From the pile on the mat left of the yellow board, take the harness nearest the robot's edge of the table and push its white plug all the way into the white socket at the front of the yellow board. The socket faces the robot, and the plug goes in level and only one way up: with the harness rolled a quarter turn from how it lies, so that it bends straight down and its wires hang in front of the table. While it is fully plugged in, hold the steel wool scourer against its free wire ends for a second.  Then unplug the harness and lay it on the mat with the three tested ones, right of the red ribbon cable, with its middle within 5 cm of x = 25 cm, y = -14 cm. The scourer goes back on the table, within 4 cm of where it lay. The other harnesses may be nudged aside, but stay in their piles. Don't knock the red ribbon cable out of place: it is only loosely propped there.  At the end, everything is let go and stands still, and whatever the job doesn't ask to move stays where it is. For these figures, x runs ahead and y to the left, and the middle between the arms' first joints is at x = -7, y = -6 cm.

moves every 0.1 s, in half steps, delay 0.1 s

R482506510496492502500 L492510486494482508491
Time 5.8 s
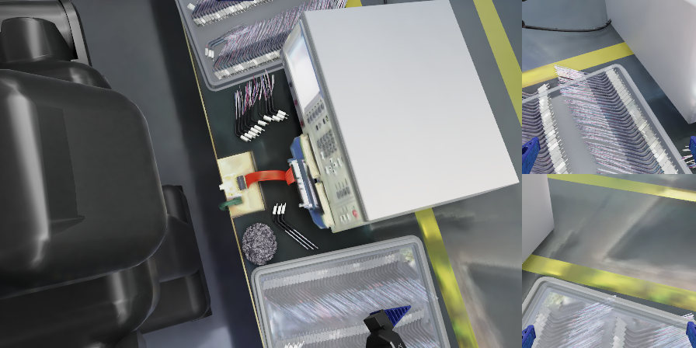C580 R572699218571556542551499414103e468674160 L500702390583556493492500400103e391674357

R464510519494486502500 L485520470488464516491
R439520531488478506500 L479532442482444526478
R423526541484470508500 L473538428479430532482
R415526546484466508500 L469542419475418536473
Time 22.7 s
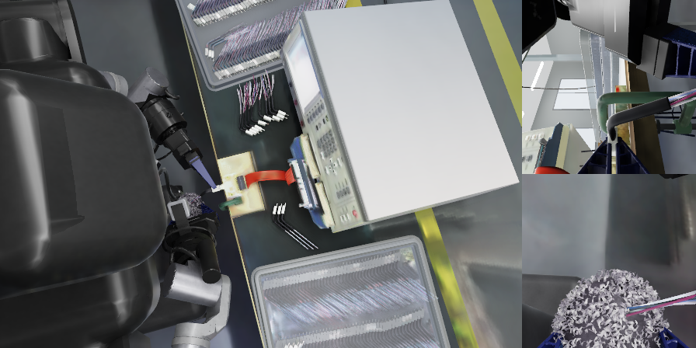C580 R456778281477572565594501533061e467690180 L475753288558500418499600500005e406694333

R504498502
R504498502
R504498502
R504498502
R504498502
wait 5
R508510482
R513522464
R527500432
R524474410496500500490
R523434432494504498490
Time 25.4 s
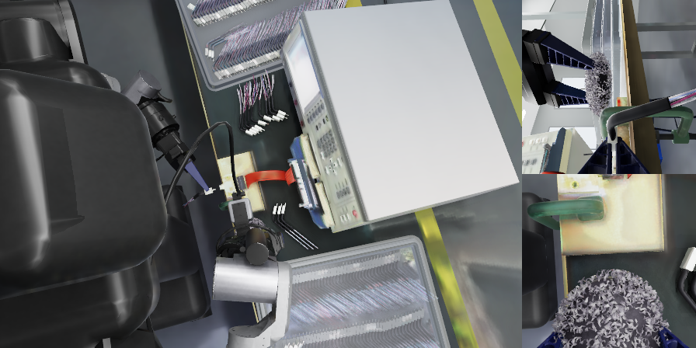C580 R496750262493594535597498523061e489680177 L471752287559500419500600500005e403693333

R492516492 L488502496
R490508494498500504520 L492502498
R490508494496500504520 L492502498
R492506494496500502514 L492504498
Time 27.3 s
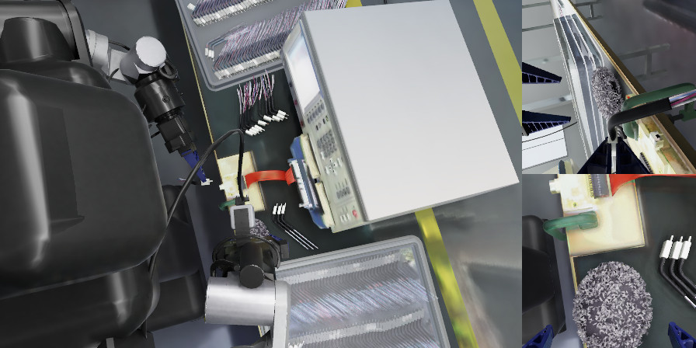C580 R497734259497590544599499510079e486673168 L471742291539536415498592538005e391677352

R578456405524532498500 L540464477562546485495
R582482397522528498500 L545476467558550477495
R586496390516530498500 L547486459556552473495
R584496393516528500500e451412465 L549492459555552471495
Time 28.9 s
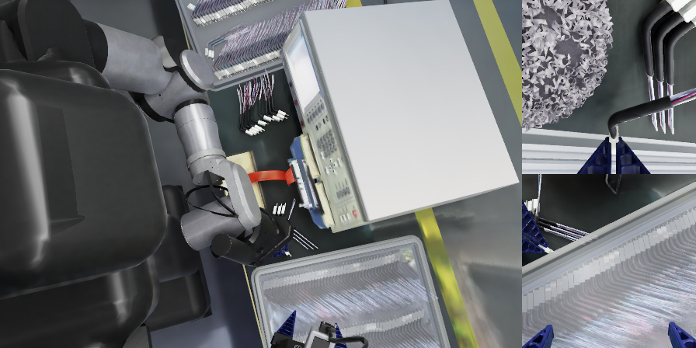C580 R527724222520572567596500471079e464642143 L515750254538592488574477563005e462689325

Re490514502 L496518486
L494504486e508496498
L494500486e508496498
L498498492
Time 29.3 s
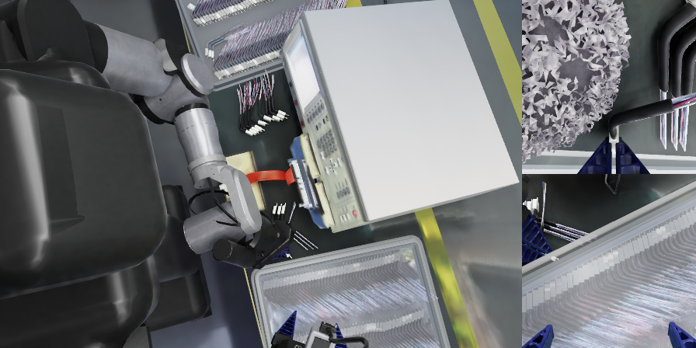C580 R528724222520572567596500471079e463644144 L516754253538592488574477563005e463690324

L500498494
L500498494
L500498494
L498498494
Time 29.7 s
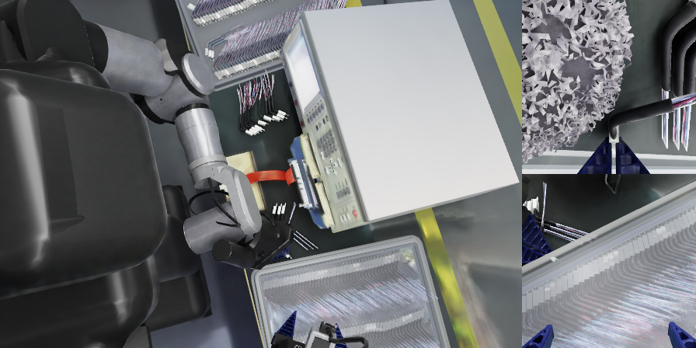C580 R528724222520572567596500471079e463644144 L516754253538592488574477563005e463689324

L498498494
L498498496
L498498496
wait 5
L500500500500500500514
L500500500500500500509
L500500500500500500505
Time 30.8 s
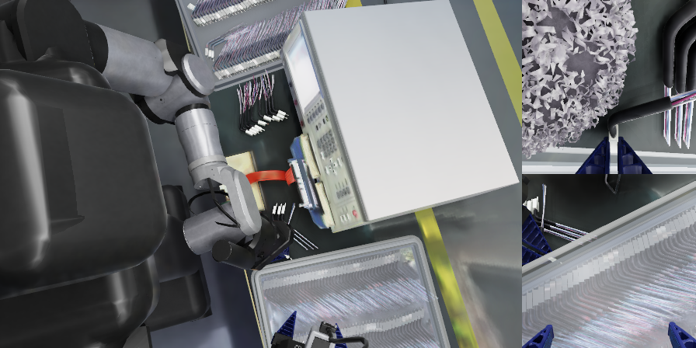C580 R528724222520572567596500471079e463644144 L515754252538592488574477563011e463689324

hold
hold
hold
L494474504
L488446508
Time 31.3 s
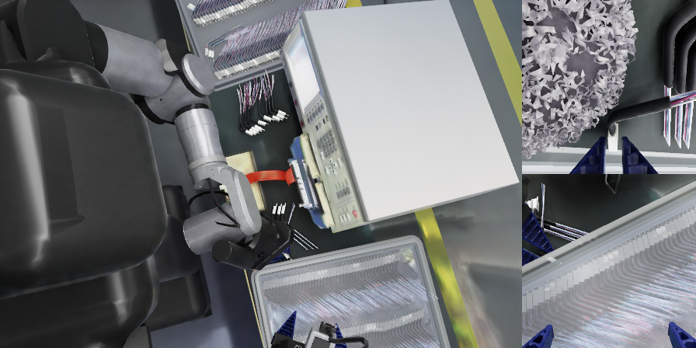C580 R528724222520572567596500471079e463644144 L515753252538592488574478563013e463689325

L479430532492496506507
L467432563486490514507
L461440573486488516511
L459446567484490516508
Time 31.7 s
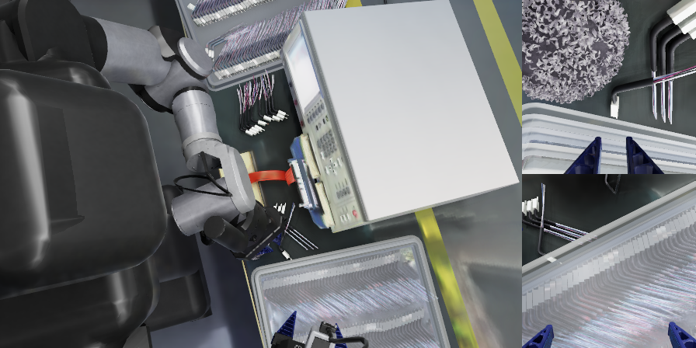C580 R528724222520572567596500471079e463644144 L508740258531593482574488567021e462689332

L471462557488492512507e485486564
L485474546494492508500e495484550
L494488528
L504498518
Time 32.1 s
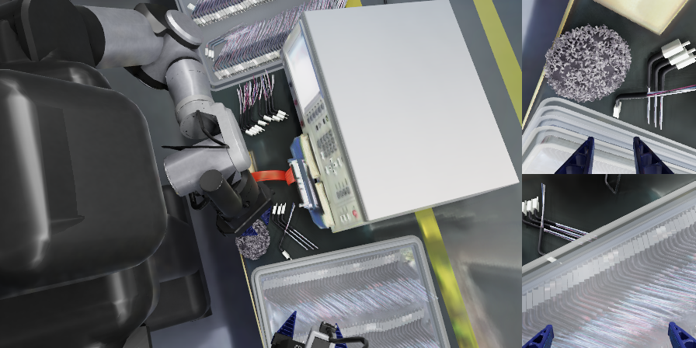C580 R528724222520572567596500471079e463644144 L501732265524594475571501570029e459687342

L504504514
L504504514
L504504514
L504504514
L504504510
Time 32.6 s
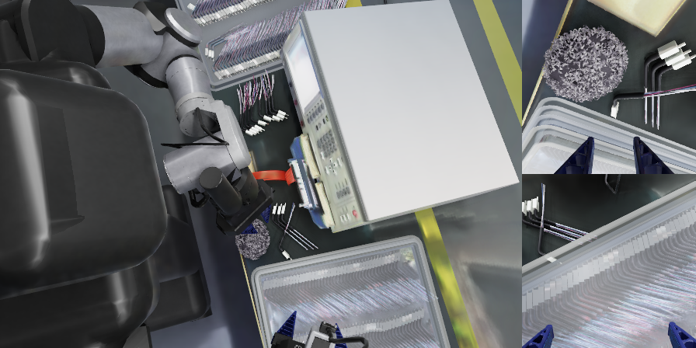C580 R528724222520572567596500471079e463644144 L501732266524594475571501571029e459687342

L502502506
hold
hold
hold
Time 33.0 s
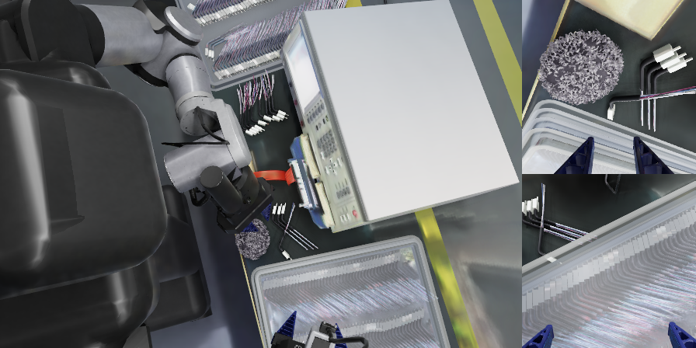C580 R528724222520572567596500471079e463644144 L502732267524594476570500571029e459687343

hold
hold
hold
hold
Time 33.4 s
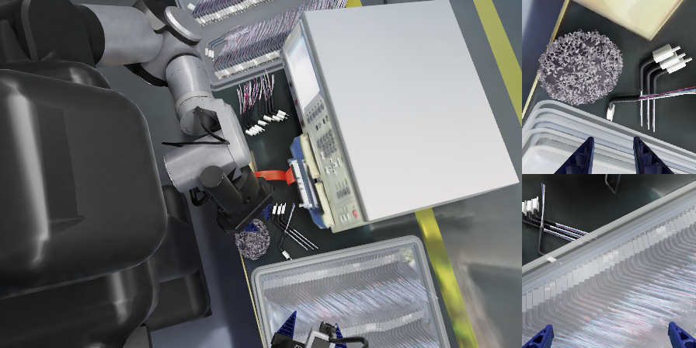C580 R528724222520572567596500471079e463644144 L502732267524594476570500571029e459687343

hold
hold
hold
hold
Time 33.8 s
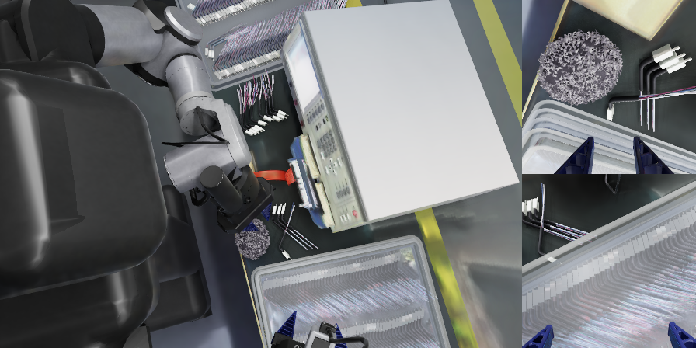C580 R528724222520572567596500471079e463644144 L502732267524594476570500571029e459687343

hold
hold
hold
hold
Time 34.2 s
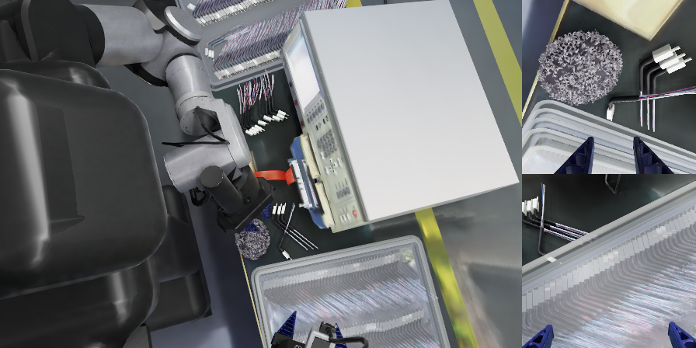C580 R528724222520572567596500471079e463644144 L502732267524594476570500571029e459687343

done
